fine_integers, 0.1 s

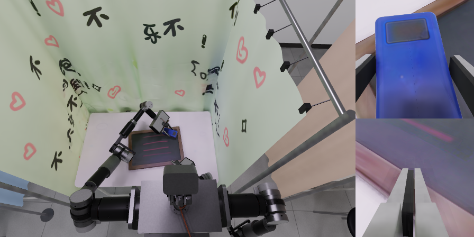R 352 25 31, 60 55 -58, 68 -74 0, 0. L 576 43 67, -31 -61 -73, -88 47 -2, 53. Camera -104 23 1408, 51 -3 -86, -3 -100 2
35177,2499,3086,-23564,-9203,-12158,0,57618,4317,6740,12486,-21146,5223,5316

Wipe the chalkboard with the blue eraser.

35187,2519,3088,-23579,-9213,-12139,0,55555,6803,5357,11419,-21289,4825,3469
